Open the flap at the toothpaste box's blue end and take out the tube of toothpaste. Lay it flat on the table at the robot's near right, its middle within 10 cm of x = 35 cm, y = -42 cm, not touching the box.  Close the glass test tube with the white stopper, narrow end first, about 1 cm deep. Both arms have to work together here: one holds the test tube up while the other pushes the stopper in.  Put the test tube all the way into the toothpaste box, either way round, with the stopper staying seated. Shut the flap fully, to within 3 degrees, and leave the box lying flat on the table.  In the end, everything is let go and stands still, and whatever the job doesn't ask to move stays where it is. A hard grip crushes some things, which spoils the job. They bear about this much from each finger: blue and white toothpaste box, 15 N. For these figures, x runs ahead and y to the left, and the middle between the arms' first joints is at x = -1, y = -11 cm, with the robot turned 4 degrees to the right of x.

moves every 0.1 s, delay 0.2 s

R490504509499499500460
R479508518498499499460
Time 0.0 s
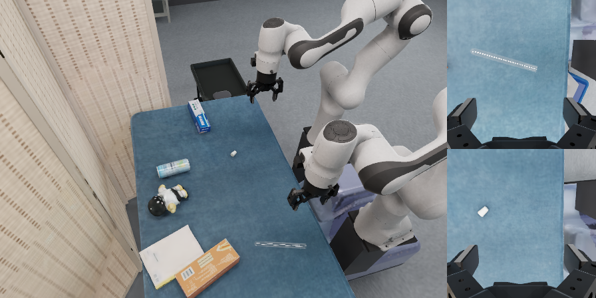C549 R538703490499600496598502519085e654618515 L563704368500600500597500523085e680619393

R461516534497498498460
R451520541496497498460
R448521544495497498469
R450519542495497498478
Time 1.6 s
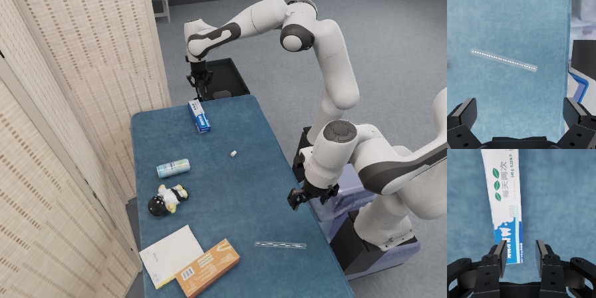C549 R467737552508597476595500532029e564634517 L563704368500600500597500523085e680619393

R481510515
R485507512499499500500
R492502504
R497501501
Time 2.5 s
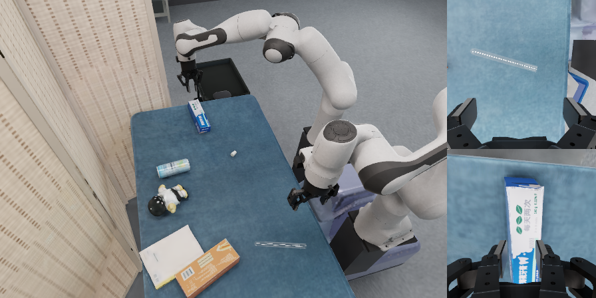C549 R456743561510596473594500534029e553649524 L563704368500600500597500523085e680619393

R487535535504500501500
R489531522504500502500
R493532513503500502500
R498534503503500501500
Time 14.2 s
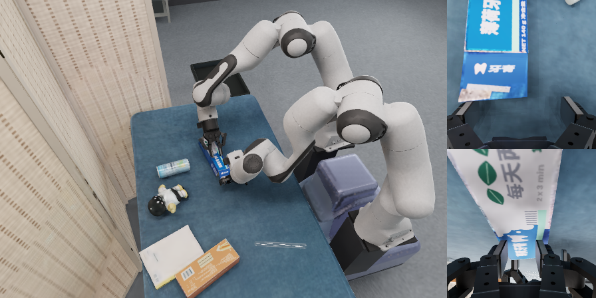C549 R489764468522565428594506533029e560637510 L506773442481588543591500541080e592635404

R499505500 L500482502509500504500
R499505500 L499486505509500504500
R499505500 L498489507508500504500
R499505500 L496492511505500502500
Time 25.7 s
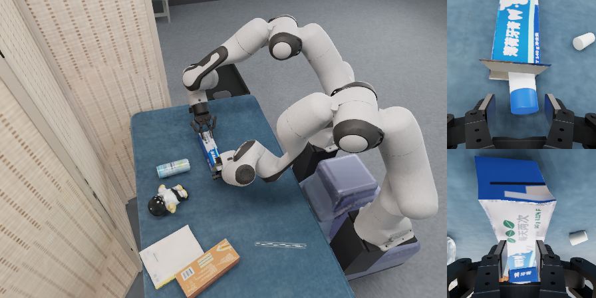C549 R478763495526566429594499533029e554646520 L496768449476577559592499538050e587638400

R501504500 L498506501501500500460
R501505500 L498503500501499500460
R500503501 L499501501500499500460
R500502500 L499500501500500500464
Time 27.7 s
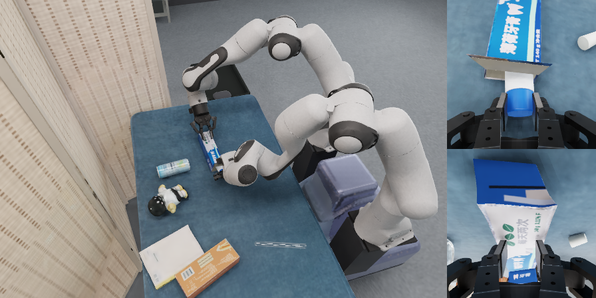C549 R478764495526566430594499534029e554647520 L496771450474577558591500541023e586639401

L511488458496504498490
L512485458496504498490
L515484454495503498490
L518484451495502498490
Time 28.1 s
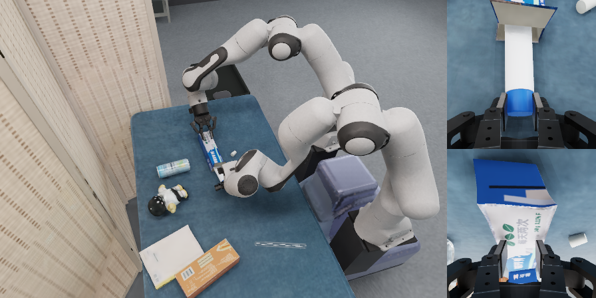C549 R478764495526566430594499534029e554647520 L499770433479581555594500535023e589635396

L521485449495501498490
L520485449496500498490
L528481466499500499490
L536477484502500500490
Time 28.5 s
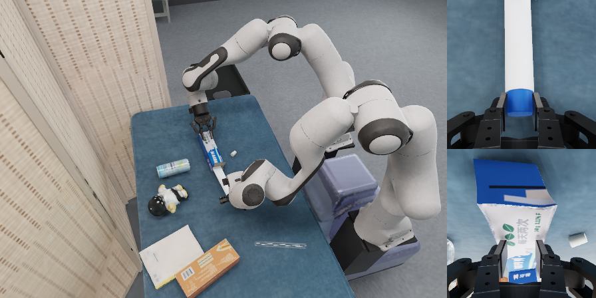C549 R478764495526566430594499534029e554647520 L505765412482585549594500533023e597628391

L542479518504502502490
L542486538505503502490
L529496556505507501490
L515499558503509501490
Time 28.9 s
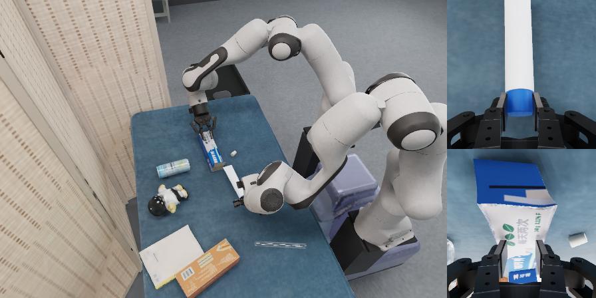C549 R478764495526566430594499534029e554647520 L520757410483584552595499532023e607621388

L504499559503510501490
L503501560502511501490
L502502561502511501490
L501502561503511501490
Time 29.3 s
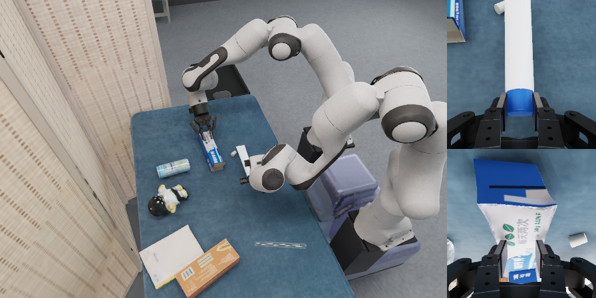C549 R478764495526566430594499534029e554647520 L527758436491581558598499517023e608621394

L501510551503509501490
L501517543503508501490
L499525522503504501490
L498528509503501501490
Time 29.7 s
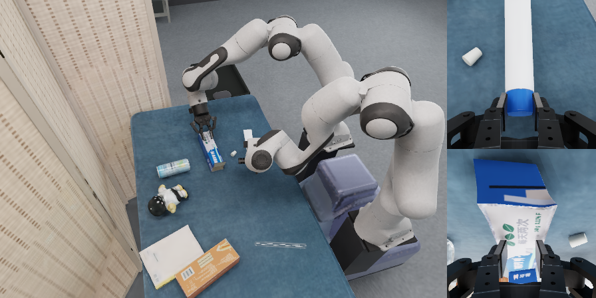C549 R478764495526566430594499534029e554647520 L528761461500579562600499502023e602626400

L498519498
L499509499
L498499501
hold
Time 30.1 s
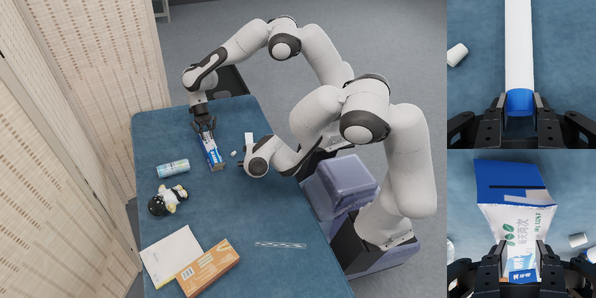C549 R478764495526566430594499534029e554647520 L528772465501577564600499499024e593633403

L500499500500500500525
L500499500500500500525
L500499500500500500525
L501499499500500500517
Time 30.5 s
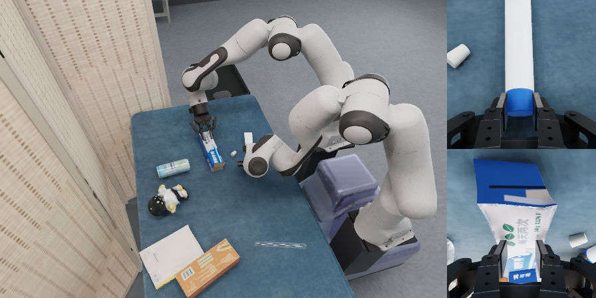C549 R478764495526566430594499534029e554647520 L528772465501577564600499499028e593633403

L500498499500500501507
hold
hold
hold
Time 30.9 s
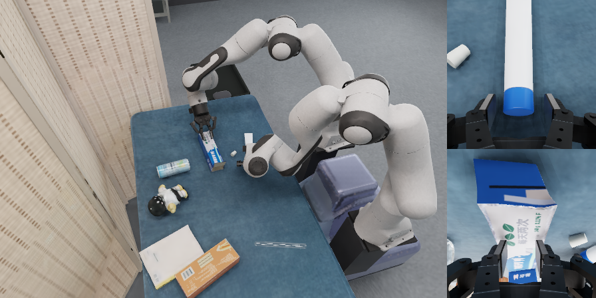C549 R478764495526566430594499533029e554647520 L528772465501577564600500499048e593633403

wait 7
L500492495
L500484491
L503471477498503501500
L507465466497507503500
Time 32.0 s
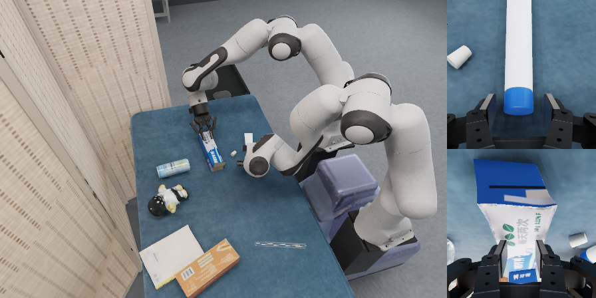C549 R478764495526566430594498533029e554647520 L528770464500577564600501499048e595631402

R500495500501501499500 L515470450492515507500
R501488500 L521479441489522511500
R511482494510507497500 L523487437488526511500
R522478488520514493500 L522487438489527510500
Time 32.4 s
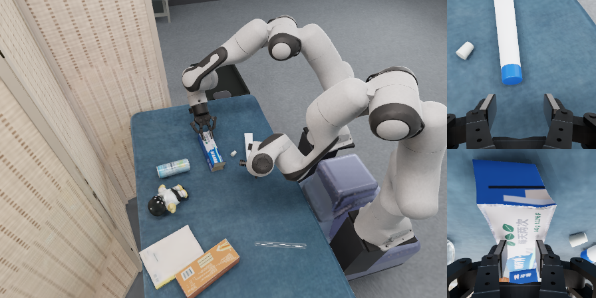C549 R478764495526566430594498533029e554647520 L530758451501581559599508487048e606622396

R531484482525517494500 L521491436488528509500
R530493481524518495500 L522494436488529508500
R529502488523520496500 L522500436489530507500
R529502488522521496500 L520503434489531506500
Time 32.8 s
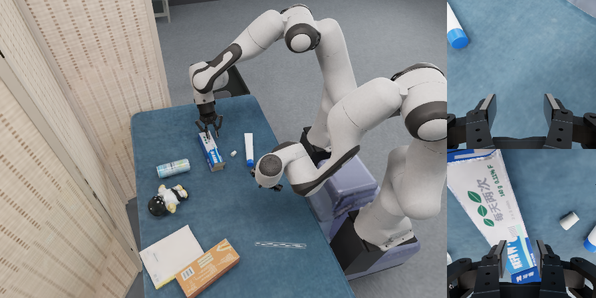C549 R486757490519582446598484510029e567631510 L541753421508592539579518441048e620615389

R528500485522522499500 L520509434490531503500
R528502486522522500500 L519512436490531502500
R526505489519520501500 L516512443492528501500
R523504491516518502500 L514512449492525500500
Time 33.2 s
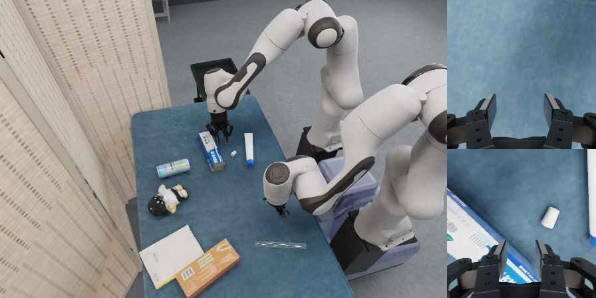C549 R497759485509596472595483472029e580622502 L550755394515597520541512410048e626613385

R517502494513515502500 L511510460494521499500
R516502495511512502500 L508508465495517499500
R511501497508509502500 L506506475497512499500
R508500499506507502500 L505505480497509499500
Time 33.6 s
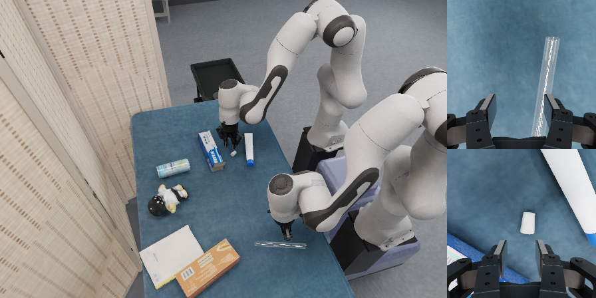C549 R505762480502600493585495448029e587619497 L556759374519598504507503400048e625614382

R505498501503504501500 L502503491498505499500
R502497501 L500501496
R501498502
R502498501
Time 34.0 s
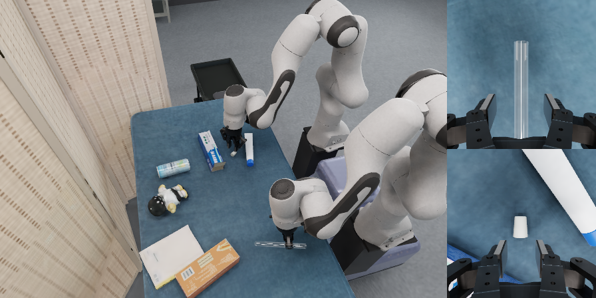C549 R508762479499600500581501441029e588618496 L558761368520598499495500400048e624614381

R502498501
R502498501
R502498501
hold
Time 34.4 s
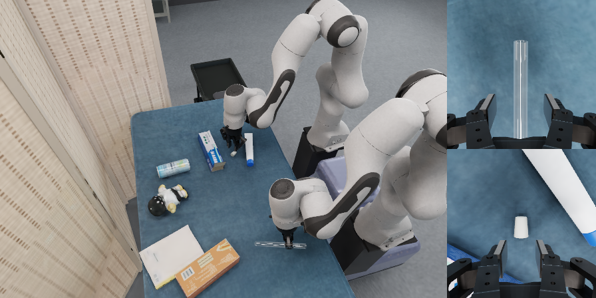C549 R508762480499600500581501441029e589618496 L558761367520598499496500400048e624614381

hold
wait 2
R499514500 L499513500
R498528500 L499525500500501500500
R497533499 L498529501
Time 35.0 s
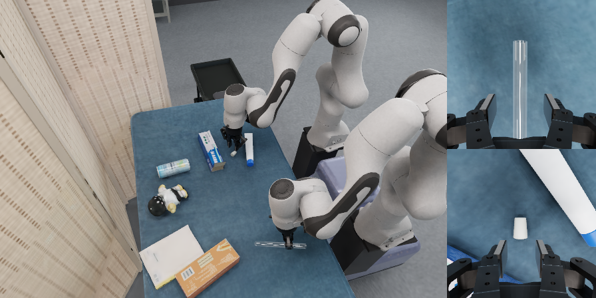C549 R508762480499600500581500441029e588618496 L558761367521598499496500400048e623614381

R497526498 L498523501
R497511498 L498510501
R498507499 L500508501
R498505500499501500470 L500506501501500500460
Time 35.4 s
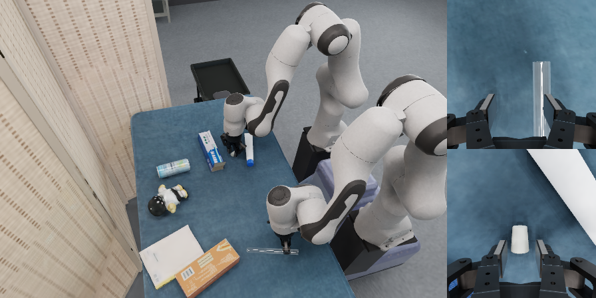C549 R508773480499600500581501441029e581623492 L558771367521598498495499400048e614617381

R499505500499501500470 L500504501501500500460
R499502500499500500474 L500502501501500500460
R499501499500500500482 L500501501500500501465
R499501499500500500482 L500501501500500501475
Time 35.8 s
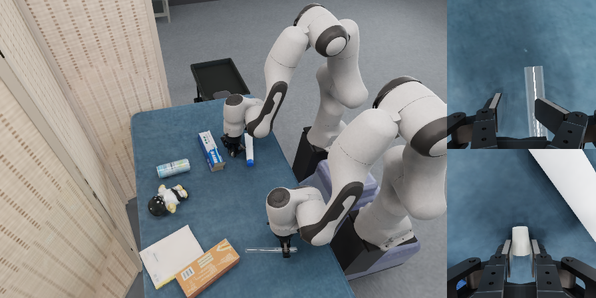C549 R508774480499600500580500440017e579624492 L558773367521598498495500400030e612618381

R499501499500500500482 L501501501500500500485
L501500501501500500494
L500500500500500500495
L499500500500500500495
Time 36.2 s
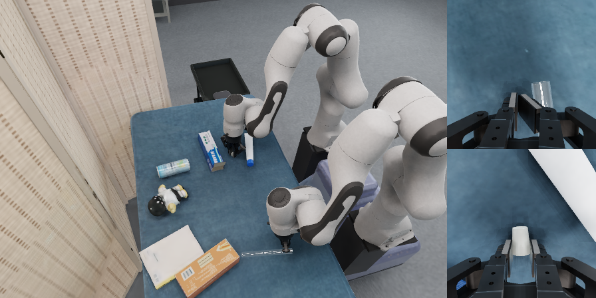C549 R508774480499600500580500440017e579624492 L558773367521598498495500400005e612618381

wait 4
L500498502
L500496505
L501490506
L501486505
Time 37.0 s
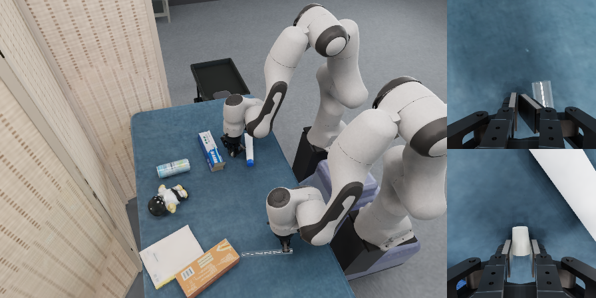C549 R508775480500600500580500440017e579624492 L558773368521598499495500400005e613618381

L502482501
L502480498
L497486495500499500540
L492493493500498500540
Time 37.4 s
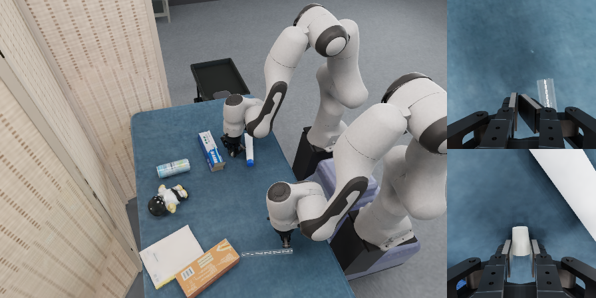C549 R508775480500600500580500440017e579624492 L557768369521598499495500400005e617616381

L484498490500496500538
L480496488500495500528
L480493488500495500519
L484494489501496500510
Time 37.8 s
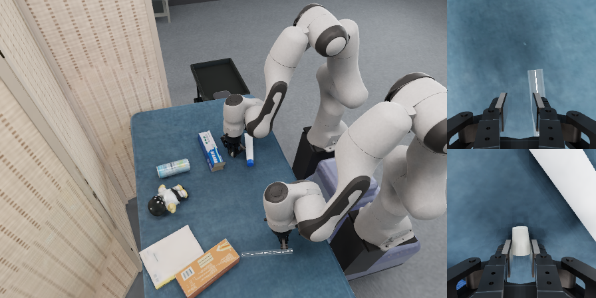C549 R508775480500600500580500440017e579624492 L553764366520598499499499400030e618616381

L487497493501497500500
L489498493500497500500
L492498495
L494498496500499500500
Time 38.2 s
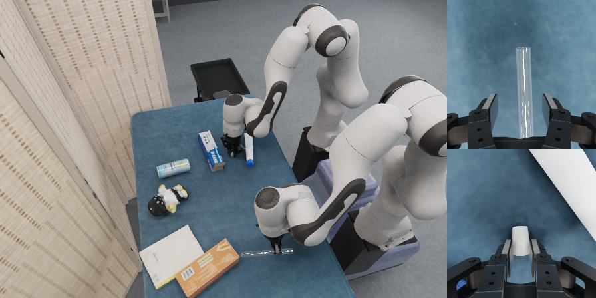C549 R508775480500600500580500440017e579624492 L546762362520598501505500400045e615617380

L497499498
hold
hold
hold
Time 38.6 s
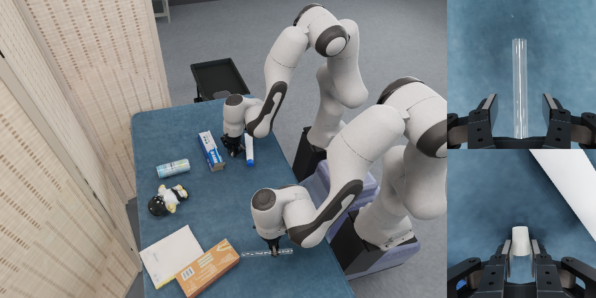C549 R508775480500600500580500440017e579624492 L544761360520598501507499400045e613618379

L501512500501499500500
L501524500
L500529499
L499524499
L498511500
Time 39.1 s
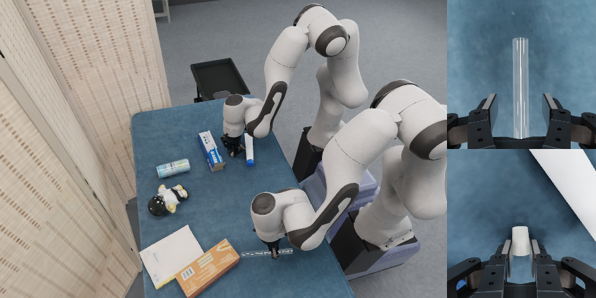C549 R508775480500600500580500440017e579624492 L545767360521598502507500400045e610620379

L499506499
L499503500500499500460
L499503500500499500460
L499502500500500500460
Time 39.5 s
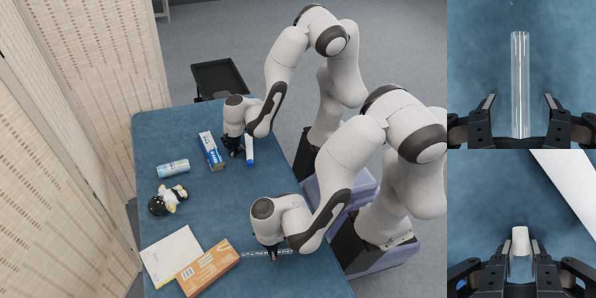C549 R508775480500600500580500440017e579624492 L544772360520598501507500400045e605622378

L500501500500500500469
L499500499500500500478
L500500499500500500482
L500500499500500500482
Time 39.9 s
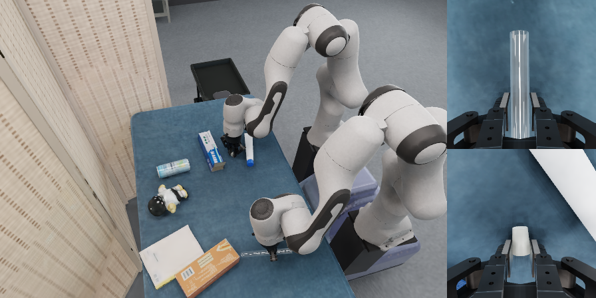C549 R508775480500600500580500440017e579624492 L544773360521598502508500400019e604622378

R499495500 L501490500500500500482
R499489500 L503480500
R500482500 L505462502500498501490
R502478501 L507452504499495501490
R502474500499502500490 L500458516499481502490
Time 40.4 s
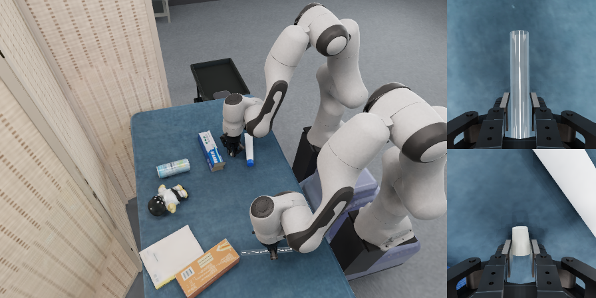C549 R507773479499600499580500440017e580623492 L544770361521598502508500400019e607621378

R501471500498503499490 L492470526499469503490
R500469497497505498490 L486488533500466503490
R498469494495507498490 L485495532500465502490
R495470491494509498490 L484496530500464502490
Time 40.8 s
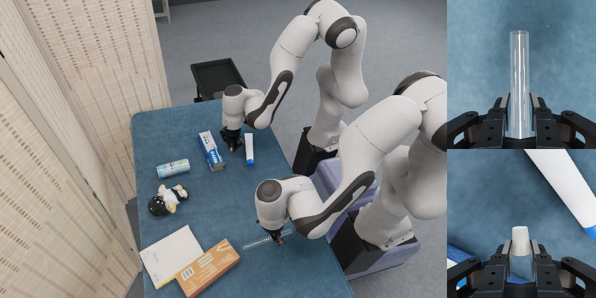C549 R507763479499600498579499439017e587619495 L543753366516599506535500406019e622615381

R495470490493511497490 L483496531501464501490
R489476483493512496490 L484496532502465500490
R484484477492512496490 L484496531503465500490
R481492473492511495490 L483497530504464499490
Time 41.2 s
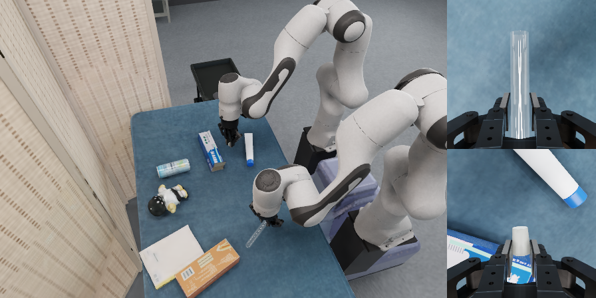C549 R504749474502599488568490427017e593616499 L535750381508599514583501445019e622614383

R481494474493511495490 L483497531505464498490
R479494474493511495490 L482497531505465497490
R479496473493511495490 L482496531505466497490
R479500473493511495490 L483496531506466497490
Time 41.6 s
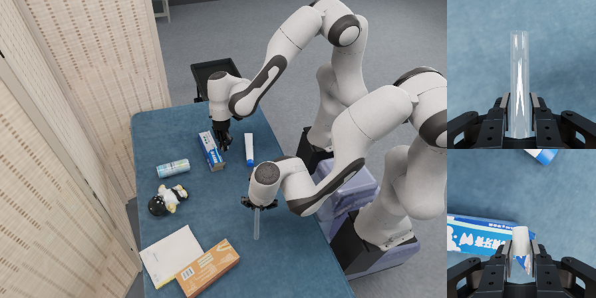C549 R496745463505597477553478418017e588618496 L528749394500597523600500497019e620615385

R478499473494510495490 L484496531507465496490
R479497472494510494490 L484497531508465495490
R478497472493510494490 L483496531509466494490
R480499476494509495490 L482496530510467493490
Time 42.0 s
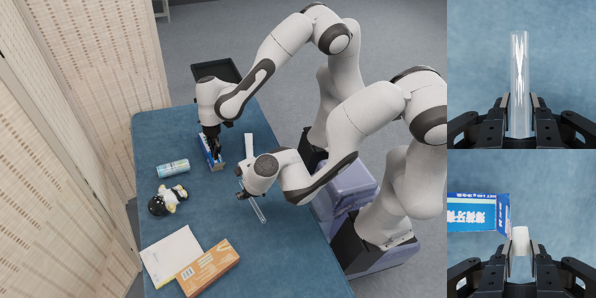C549 R487745450508594468537467413017e580623492 L521747407492595530587492548019e618616388

R483499479495508495490 L482496530510467493490
R487497481496507495490 L482496530510467492490
R488496482495506495490 L484497532511467492490
R493498486496506495490 L485497528511471492490
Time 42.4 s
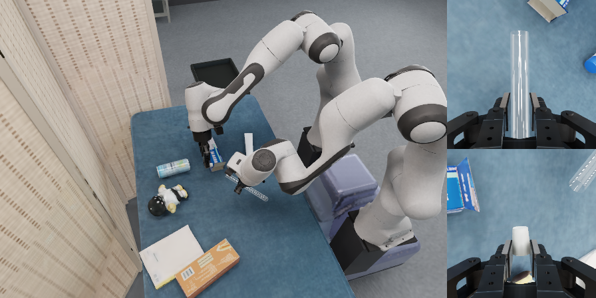C549 R479745440510591459523458412017e573629489 L514745419485591539550474582019e615617390

R496499488496506496490 L486497524510475493490
R501498493497504497490 L488497518508480494490
R504497496498503498490 L490497516507484495490
R506498500499502498490 L494499512505488496490
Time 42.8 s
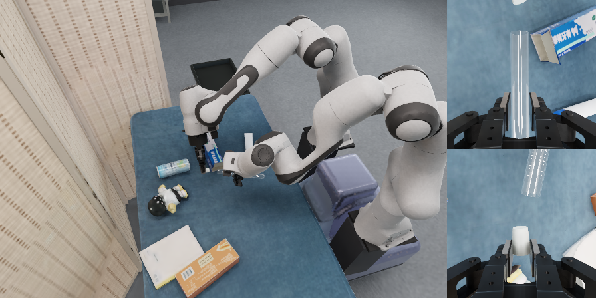C549 R477745433512588453512452413017e570632487 L508744430478587545509456589019e611619393

R507498500499502499490 L494499509503491497490
R505497501 L497499504501495499490
R502497502
R501498501
